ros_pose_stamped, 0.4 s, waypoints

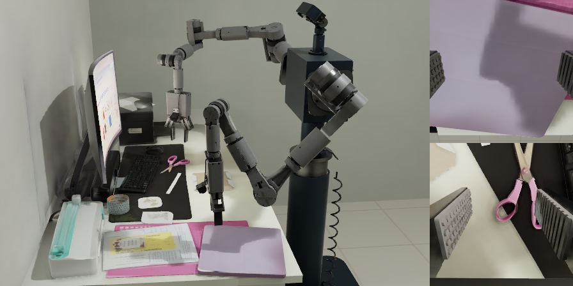R 450 -239 139, 1 0 -100, 87 -50 1, 51. L 367 435 123, -4 0 -100, 2 -100 0, 81. Camera 512 1774 851, -10 -93 -34, -99 10 0
right_pose: {position: {x: 0.4502, y: -0.2391, z: 0.1393}, orientation: {x: 0.866, y: 0.499, z: 0.004, w: 0.002}}
right_gripper: {position: 0.0510}
left_pose: {position: {x: 0.3667, y: 0.4346, z: 0.1230}, orientation: {x: 1.000, y: 0.008, z: -0.021, w: 0.001}}
left_gripper: {position: 0.0806}

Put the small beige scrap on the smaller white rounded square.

right_pose: {position: {x: 0.4480, y: -0.2409, z: 0.1393}, orientation: {x: 0.866, y: 0.499, z: 0.005, w: 0.000}}
right_gripper: {position: 0.0519}
